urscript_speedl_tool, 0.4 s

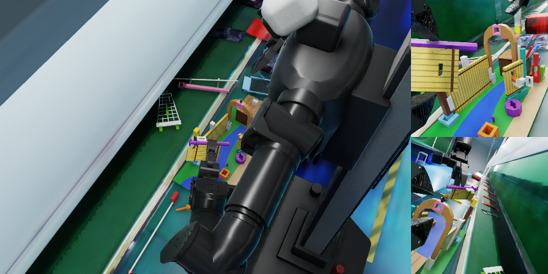R 174 1034 982, -61 21 -76, -28 85 46, 31. L 11 1080 677, 4 46 89, -18 88 -44, 72. Camera 1265, 0 83 56, 100 0 0

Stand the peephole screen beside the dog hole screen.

speedl(in_tool([0.002, -0.029, 0.040, 0.12, 0.13, 0.44]), a=5) # right
rq_move(168) # right
speedl(in_tool([-0.014, -0.126, 0.055, 0.31, -0.33, 0.14]), a=5) # left
rq_move(87) # left
